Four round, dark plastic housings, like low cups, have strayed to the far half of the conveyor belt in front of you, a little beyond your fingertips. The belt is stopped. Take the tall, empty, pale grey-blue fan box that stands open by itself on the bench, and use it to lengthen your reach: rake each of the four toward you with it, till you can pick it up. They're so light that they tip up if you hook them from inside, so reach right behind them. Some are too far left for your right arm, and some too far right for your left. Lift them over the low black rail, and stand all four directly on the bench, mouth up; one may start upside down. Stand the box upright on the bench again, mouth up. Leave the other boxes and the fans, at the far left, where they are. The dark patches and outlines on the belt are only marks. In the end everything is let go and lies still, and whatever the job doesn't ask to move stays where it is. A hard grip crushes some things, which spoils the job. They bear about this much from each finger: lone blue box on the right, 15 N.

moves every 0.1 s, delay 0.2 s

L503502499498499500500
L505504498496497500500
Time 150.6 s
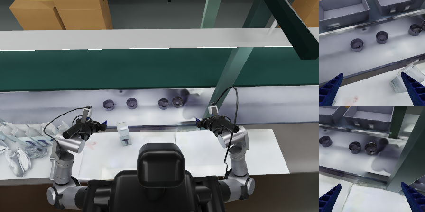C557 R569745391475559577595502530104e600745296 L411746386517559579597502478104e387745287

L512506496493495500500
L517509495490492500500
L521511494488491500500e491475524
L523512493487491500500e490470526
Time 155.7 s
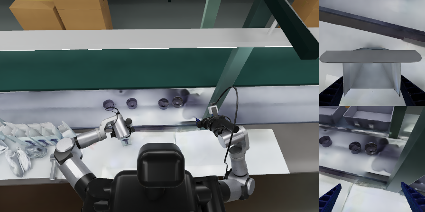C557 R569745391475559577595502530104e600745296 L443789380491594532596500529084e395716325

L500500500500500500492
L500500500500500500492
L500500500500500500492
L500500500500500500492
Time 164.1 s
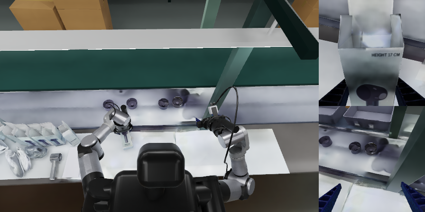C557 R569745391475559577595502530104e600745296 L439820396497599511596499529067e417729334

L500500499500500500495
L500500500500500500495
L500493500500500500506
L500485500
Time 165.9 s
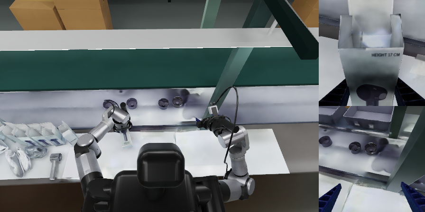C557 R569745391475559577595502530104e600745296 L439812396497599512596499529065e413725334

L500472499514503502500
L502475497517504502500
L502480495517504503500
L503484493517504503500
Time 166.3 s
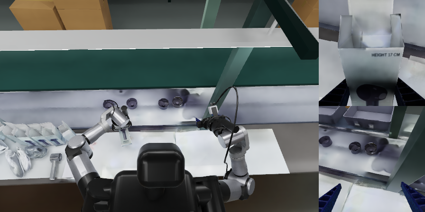C557 R569745391475559577595502530104e600745296 L439802397494596527596498528065e404722330

L503486494517504502500
L502490493517505502500
L501492494517504502500
L502494493516504502500e488514482
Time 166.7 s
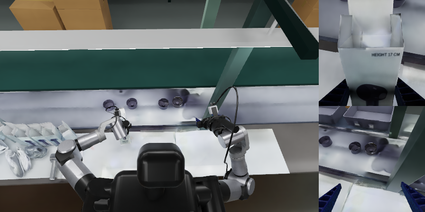C557 R569745391475559577595502530104e600745296 L439795396491585552597496523065e395721323

L502495493516504503500e490517481
L501497493517503502500
L501498492517503502500
L500501492516503502500
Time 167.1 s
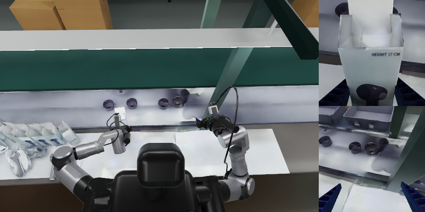C557 R569745391475559577595502530104e600745296 L439791396490568573598496517065e390725316

L501502493516503502500
L501504492516503502500
L501505492516503502500
L499506493516502503500
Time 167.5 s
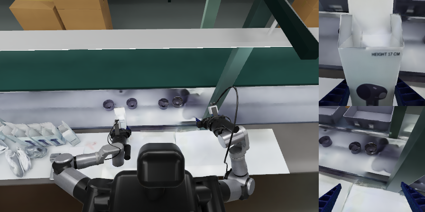C557 R569745391475559577595502530104e600745296 L439789395491546589599496512065e389732309

L498506494516502503500
L498508494516502502500
L498509495516502503500
L498516495512502503500
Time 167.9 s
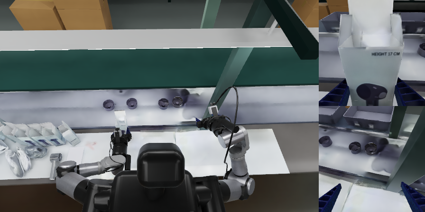C557 R569745391475559577595502530104e600745296 L439789393494521598600497507065e390741302

L497519496508501502500e511518488
L497517497506501502500e511516490
L497513498505501501500
L498509499503500501500
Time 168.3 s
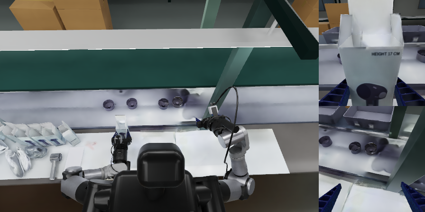C557 R569745391475559577595502530104e600745296 L439793392496504600600499504065e395749298

L500508498
L500507499
L500507499
L500506499
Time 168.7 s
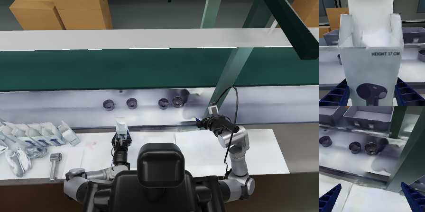C557 R569745391475559577595502530104e600745296 L439797392496500600600500504065e398752297

L501506498
L500507498
L501505499
L500502499500501500539
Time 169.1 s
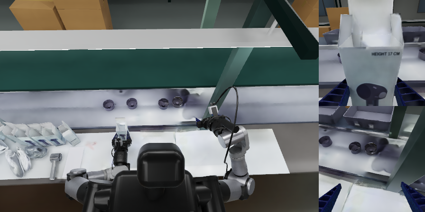C557 R569745391475559577595502530104e600745296 L439799392496500600600500504065e399753297

L501501499500501500539
L500501499500500500526
L500501499500500500506
hold
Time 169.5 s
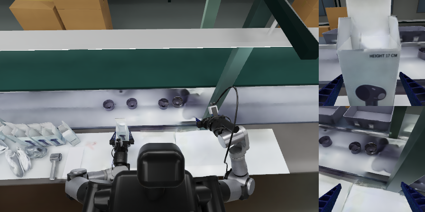C557 R569745391475559577595502530104e600745296 L439800392496500600600500504100e399753297

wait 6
L500498499497500500500
L500497499494500500500
L502493498489500499500
L502491497485500499500
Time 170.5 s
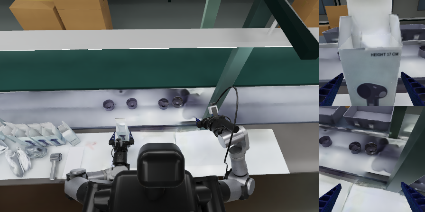C557 R569745391475559577595502530104e600745296 L438800391496503600600501504103e398751297

L504486498483501498500
L505486498482501498500
L506484498482501498500
L506485498482501498500
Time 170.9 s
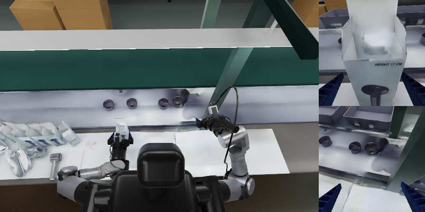C557 R569745391475559577595502530104e600745296 L437799389495527596600502505103e390743299

L505485500483501499500
L505486501483501499500
L504486501482501499500
L503486502482500499500
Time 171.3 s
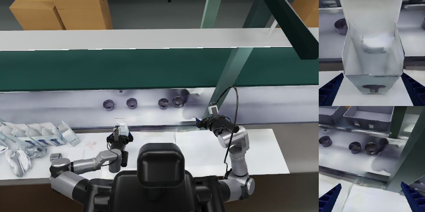C557 R569745391475559577595502530104e600745296 L438796388496554584600501504103e385731305

L503486503483500499500e503480516
L502488504483500500500e505484515
L501490505483500500500
L502490506483500499500
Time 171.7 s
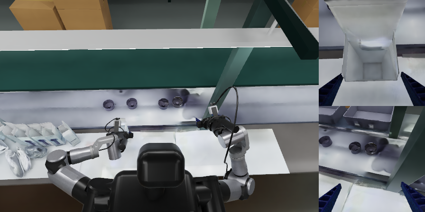C557 R569745391475559577595502530104e600745296 L439793386497576565600500504103e385721312

L501491505483500499500
L500492505484500500500
L500494505489499500500
L501495505493499500500
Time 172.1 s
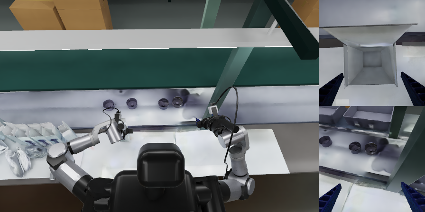C557 R569745391475559577595502530104e600745296 L439790386499590543600500503103e389716319

L502497502496500500500
L502498502
L502499500
L502499500
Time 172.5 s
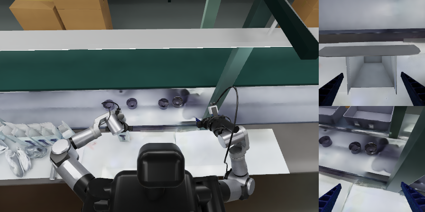C557 R569745391475559577595502530104e600745296 L438789387498594534600501504103e392714323

L502499500
L502499500
L502499500
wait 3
L501500501500500499495
L501500503501501499495
L499500503501500499492
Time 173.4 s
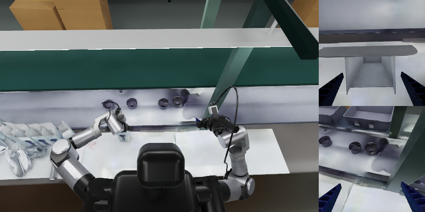C557 R569745391475559577595502530104e600745296 L439789387499594534600500504102e392714323

L498500501500500500492
L498500500500500500492
L499501500500500500492
L499501500500500500492
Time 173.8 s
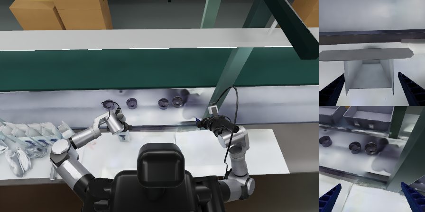C557 R569745391475559577595502530104e600745296 L439789388500594535600499503092e392714323

L499501500500500500492
L499501500500500500492
L499500500500500500492
L499500500500500500492
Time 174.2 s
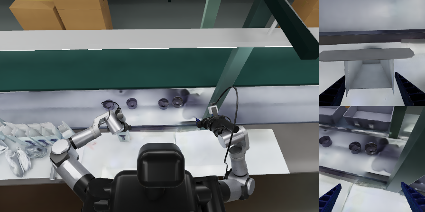C557 R569745391475559577595502530104e600745296 L439789388500594535600499503080e392714323

L500500500500500500492
L500500500500500500492
L500500500500500500492
L500500500500500500492
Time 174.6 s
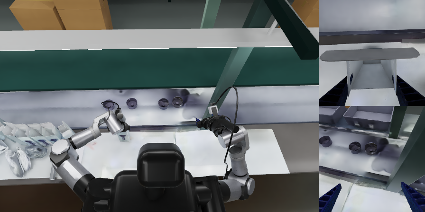C557 R569745391475559577595502530104e600745296 L439789388500594535600499503070e392714323

L500500500500500500495
L500500500500500500495
L500495500500500500506
L500490500
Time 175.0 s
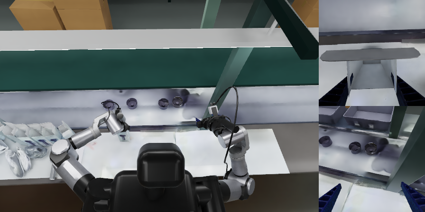C557 R569745391475559577595502530104e600745296 L439789388500594535600499503069e392714323

L501479501
L501471500
L501474501
L501483501
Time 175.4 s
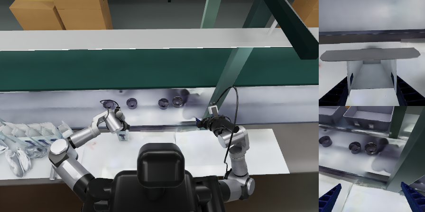C557 R569745391475559577595502530104e600745296 L439784388500594534600499503069e392712323

L501492500
L501496501
hold
hold
